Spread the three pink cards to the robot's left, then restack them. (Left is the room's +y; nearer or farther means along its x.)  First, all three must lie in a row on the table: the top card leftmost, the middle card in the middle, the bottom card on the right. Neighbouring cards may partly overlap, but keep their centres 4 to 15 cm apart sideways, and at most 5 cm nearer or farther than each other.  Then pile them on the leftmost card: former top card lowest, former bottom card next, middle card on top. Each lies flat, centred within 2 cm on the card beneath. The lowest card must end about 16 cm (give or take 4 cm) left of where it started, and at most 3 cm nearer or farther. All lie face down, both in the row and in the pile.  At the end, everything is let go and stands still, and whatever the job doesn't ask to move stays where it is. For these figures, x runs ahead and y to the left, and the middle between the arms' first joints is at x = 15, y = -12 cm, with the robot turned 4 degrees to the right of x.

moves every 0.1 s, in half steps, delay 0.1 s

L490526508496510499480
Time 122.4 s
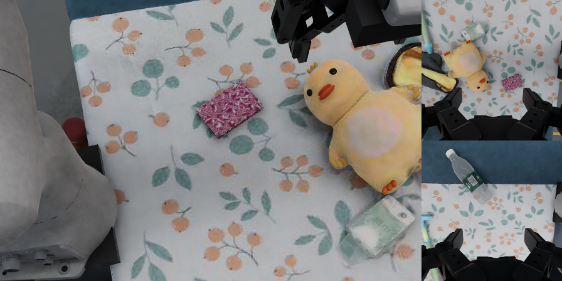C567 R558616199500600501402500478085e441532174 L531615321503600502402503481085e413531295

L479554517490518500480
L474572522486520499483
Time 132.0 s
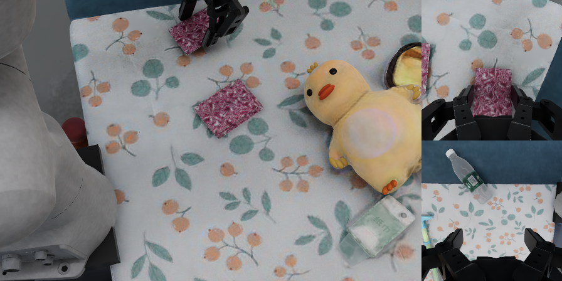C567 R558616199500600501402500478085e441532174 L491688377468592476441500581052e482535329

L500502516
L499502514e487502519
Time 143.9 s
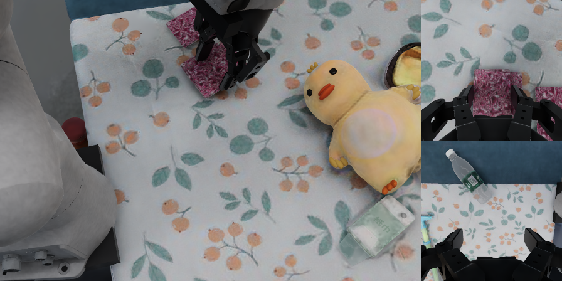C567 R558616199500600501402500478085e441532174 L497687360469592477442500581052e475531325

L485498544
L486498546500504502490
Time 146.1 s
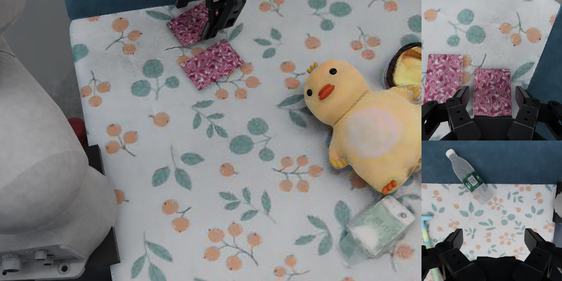C567 R558616199500600501402500478085e441532174 L490689381468592477443500582065e476535336

hold
L498494500
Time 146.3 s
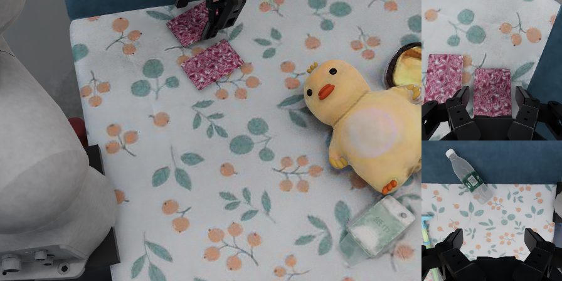C567 R558616199500600501402500478085e441532174 L490689381468592477443501582065e476535336

L500488500
L509486471
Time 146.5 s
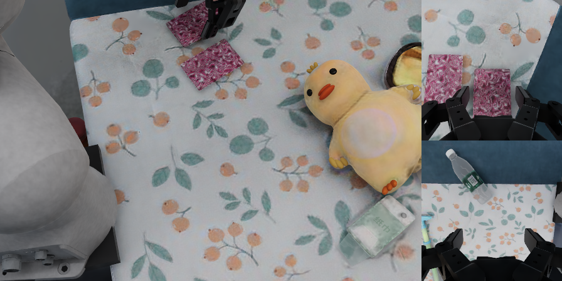C567 R558616199500600501402500478085e441532174 L490688381468592477443501582065e475535335

L517490442
L520494429
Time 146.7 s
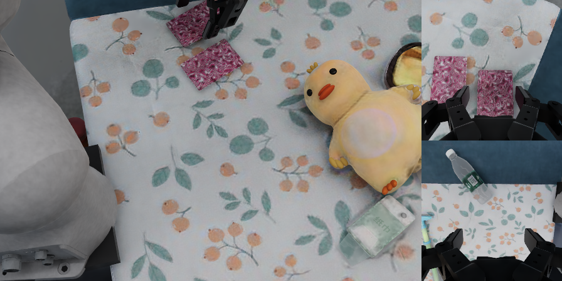C567 R558616199500600501402500478085e441532174 L491686378468592477443501582065e474534333

L514496460
L508504475
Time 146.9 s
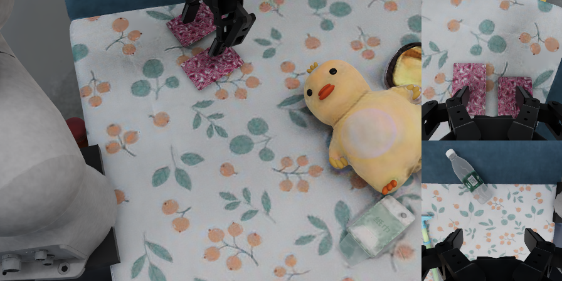C567 R558616199500600501402500478085e441532174 L493686371467592477443500582065e473532330

L509510473
L511514466
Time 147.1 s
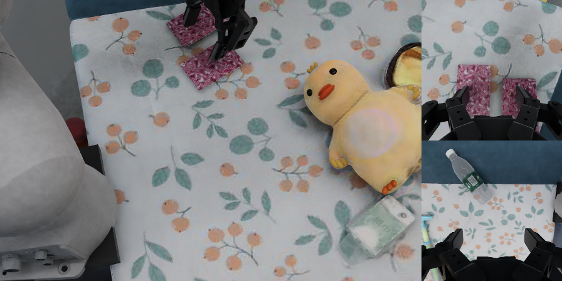C567 R558616199500600501402500478085e441532174 L494686369468592477443500582065e473532330

L511510472
L506506483
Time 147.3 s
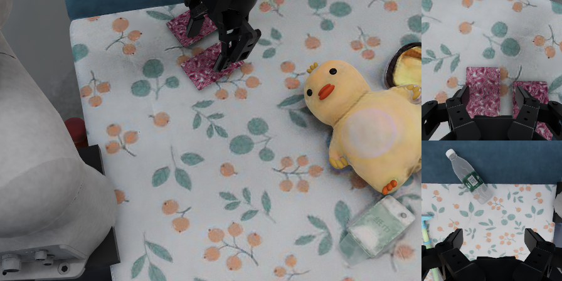C567 R558616199500600501402500478085e441532174 L495687365467592477443500582065e474532329

L506506485
L506506485
